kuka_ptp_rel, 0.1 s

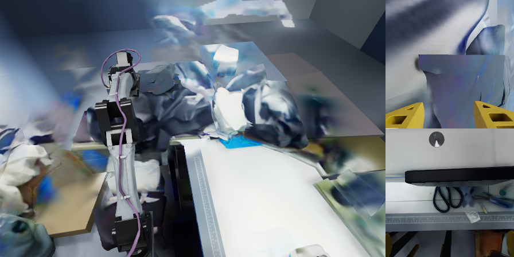R joints -13 77 98 -84 -7 -10, 272 -201 321, 47 1 -88, -1 -100 -2, 93. L joints 91 145 140 -41 -1 -80, -12 812 150, -2 69 -72, 15 71 68, 38. Camera 135 -2 701, 11 67 -73, 99 -17 0

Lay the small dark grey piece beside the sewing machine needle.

L: PTP_REL {A1 -0.05, A2 -1.28, A3 -1.10, A4 -0.55, A5 -0.04, A6 1.35}
L: GRIP(37.9)
